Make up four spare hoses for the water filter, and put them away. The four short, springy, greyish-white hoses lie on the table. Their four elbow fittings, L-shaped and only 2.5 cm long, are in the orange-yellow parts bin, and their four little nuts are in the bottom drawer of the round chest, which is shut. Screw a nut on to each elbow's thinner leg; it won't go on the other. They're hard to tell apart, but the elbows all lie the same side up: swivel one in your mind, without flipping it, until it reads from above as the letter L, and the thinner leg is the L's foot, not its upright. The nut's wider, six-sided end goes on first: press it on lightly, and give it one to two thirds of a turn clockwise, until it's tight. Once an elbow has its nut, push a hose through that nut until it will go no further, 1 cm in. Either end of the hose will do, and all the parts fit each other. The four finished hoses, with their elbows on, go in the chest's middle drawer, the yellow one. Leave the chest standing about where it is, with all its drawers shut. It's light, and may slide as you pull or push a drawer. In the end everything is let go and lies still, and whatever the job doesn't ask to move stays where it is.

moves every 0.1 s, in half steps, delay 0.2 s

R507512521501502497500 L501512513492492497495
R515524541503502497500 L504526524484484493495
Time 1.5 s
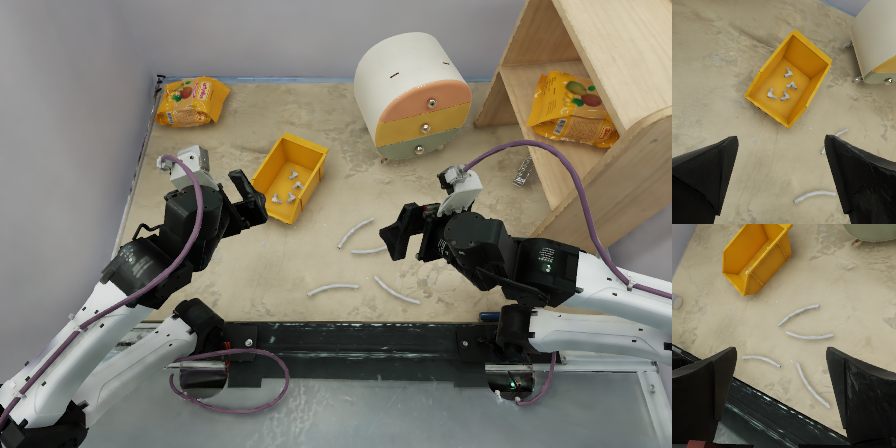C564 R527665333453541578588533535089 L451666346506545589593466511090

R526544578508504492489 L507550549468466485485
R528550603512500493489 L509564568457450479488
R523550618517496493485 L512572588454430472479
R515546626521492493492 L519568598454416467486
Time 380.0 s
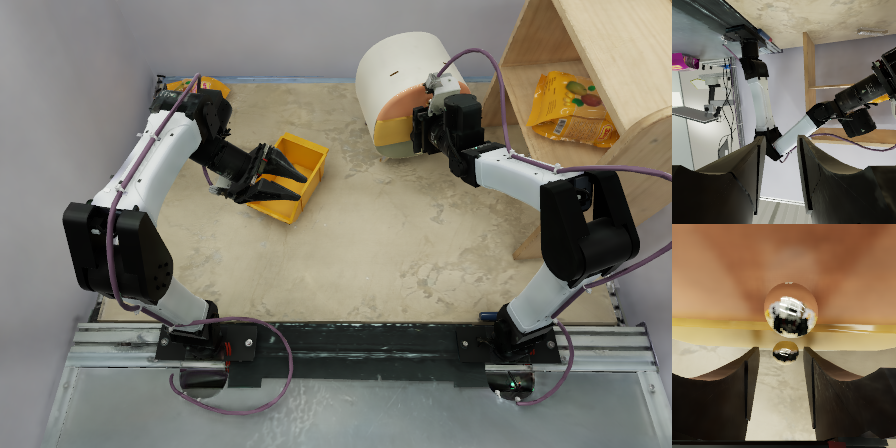C564 R545689406476546585596500527043 L480659346576563484525495597034

R501482523508500503500
R501484519507500501500
R501488513
R499492509
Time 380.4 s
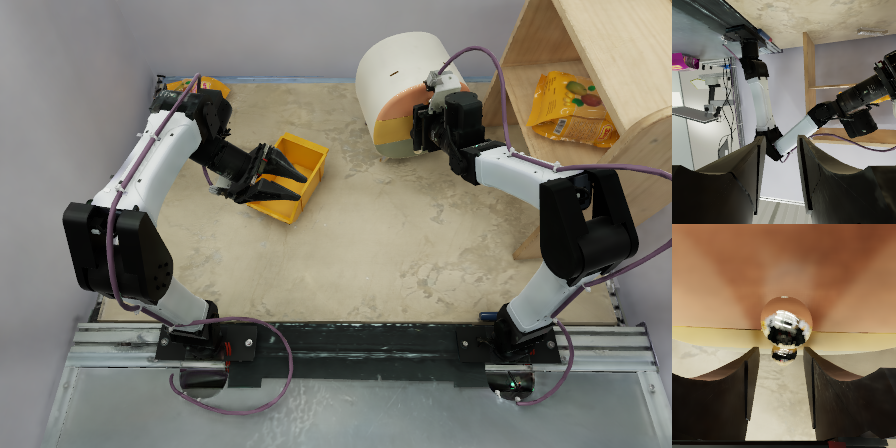C564 R546688408476545586596500527043 L480659346576563484525495597034

R499492507
R499492507
R499494503
R499494503
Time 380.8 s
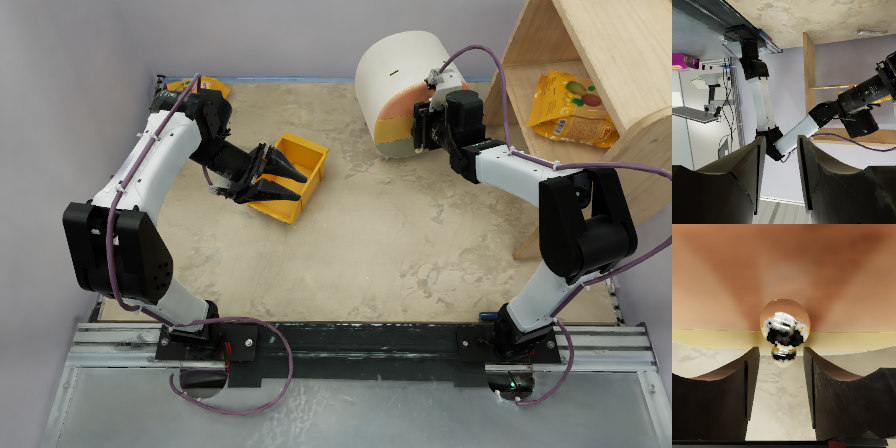C564 R546688409476544586596501527043 L480659346576563484525495597034

R498494501
R500496500
hold
hold
hold
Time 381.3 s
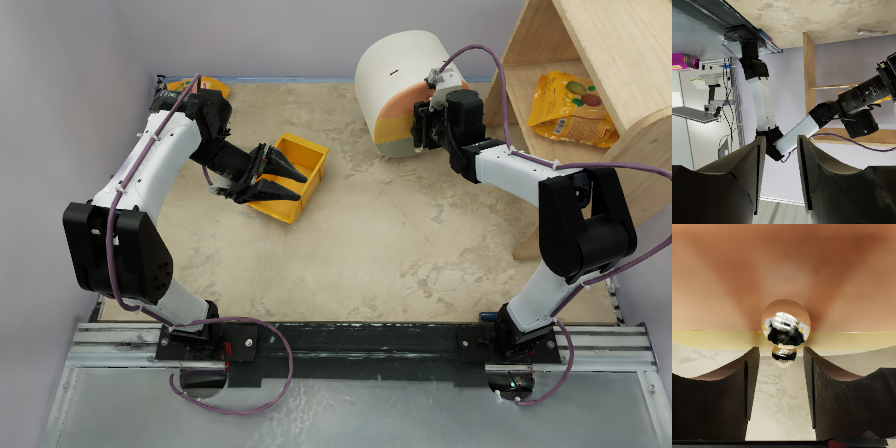C564 R546687409476544587596500527043 L480659346576563484525495597034

hold
R507498475
R514498451
R520498427
R526504405
R520514423493500499500
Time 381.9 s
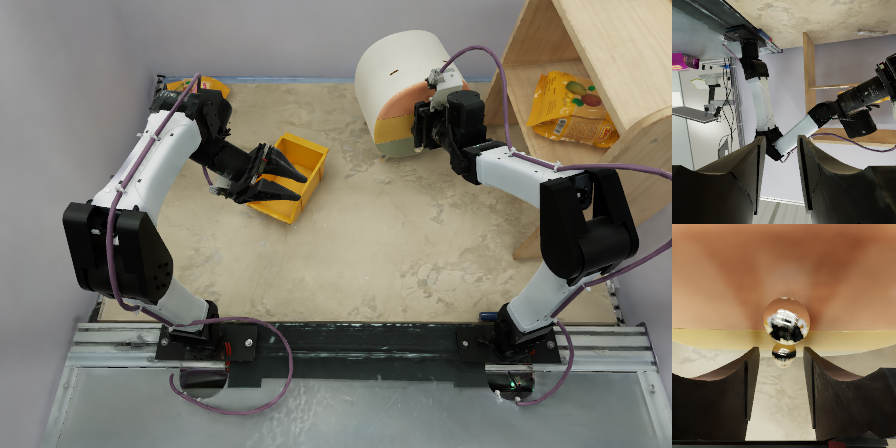C564 R547685406475541588596500527043 L480659346576563484525495597034

R515530446490500498500
R510544466486500497500
R508556466483500496500
R506554467482500494500
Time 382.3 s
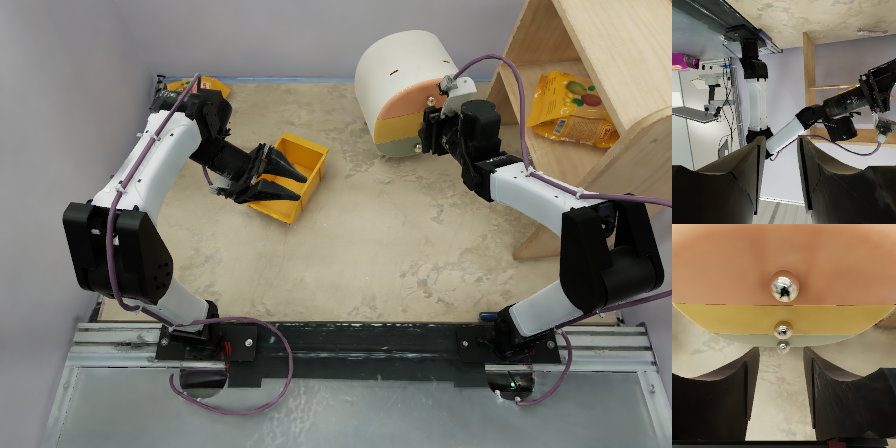C564 R548680401474535590596500527043 L480659346576563484525495597034

R506554467483500496500
R506546472483500496500
R507530480488500496500
R504514488493500499500
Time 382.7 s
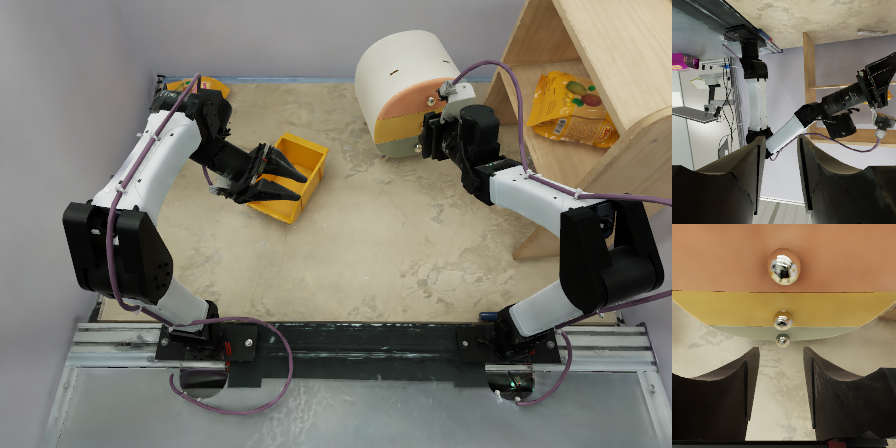C564 R549685399475540588596500527043 L480659346576563484525495597034

R501506493
R500502496
hold
R500496500
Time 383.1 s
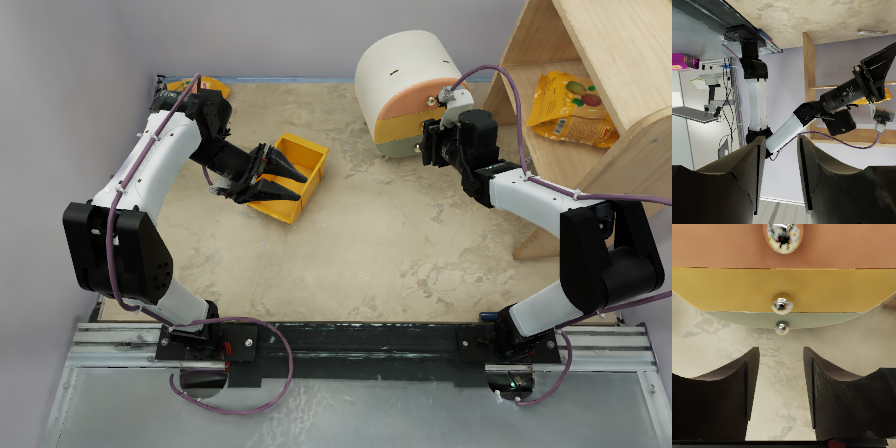C564 R550687397475543587596500527043 L480659346576563484525495597034

hold
hold
hold
hold
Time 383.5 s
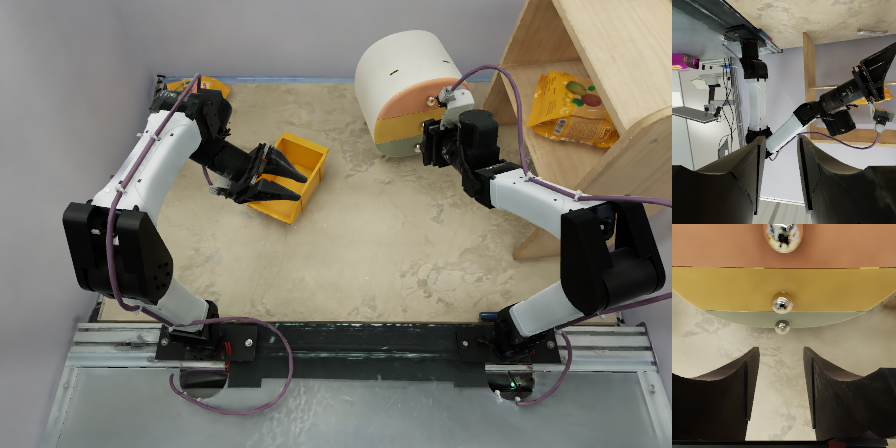C564 R550687397475543587596500527043 L480659346576563484525495597034

hold
hold
hold
hold
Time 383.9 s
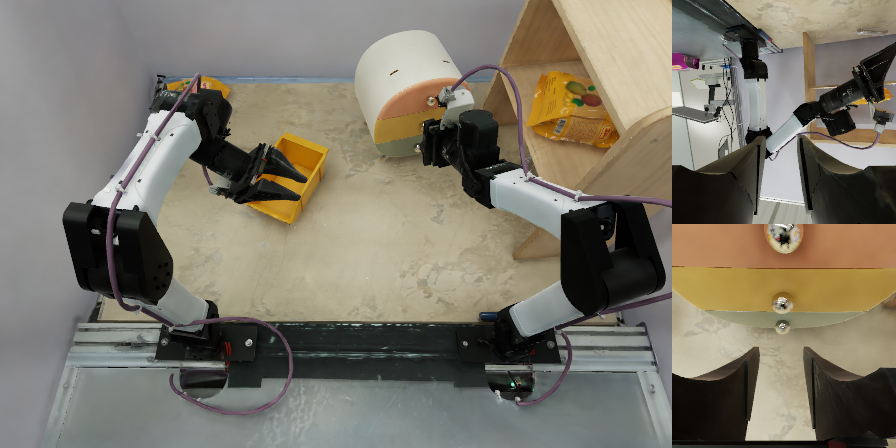C564 R550687397475543587596500528043 L480659346576563484525495597034

hold
hold
hold
hold
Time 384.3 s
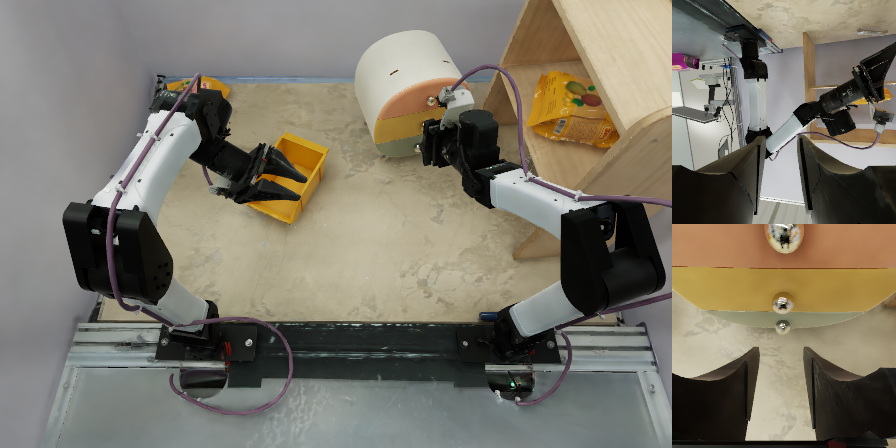C564 R550687397475543587596500528043 L480659346576563484525495597034

hold
hold
hold
hold
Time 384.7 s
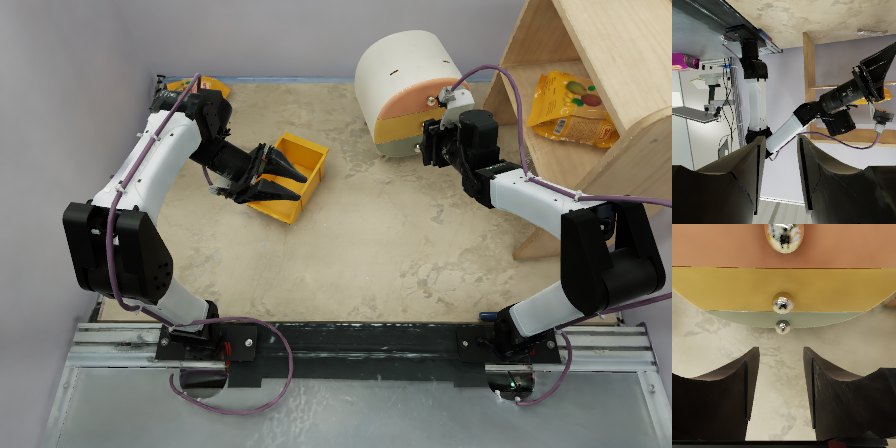C564 R550687397475543587596500528043 L480659346576563484525495597034

done
